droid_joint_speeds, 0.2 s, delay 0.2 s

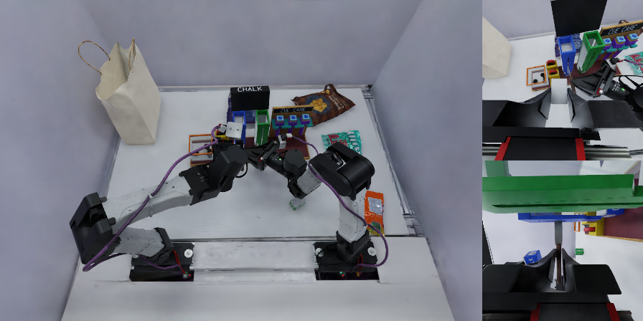R joints 35 116 35 82 -16 90, 330 27 138, 63 78 0, -1 0 -100, 12. L joints -58 72 52 -11 -48 -21, 283 77 225, 93 -9 -35, -11 -99 -5, 31. Camera -171 40 954, 49 0 -87, -1 -100 0

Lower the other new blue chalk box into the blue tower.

[0.00, 0.00, 0.00, 0.00, 0.00, 0.00, 1.00, 0.19, 0.44, 0.66, -0.27, 0.13, -0.09, 0.77]
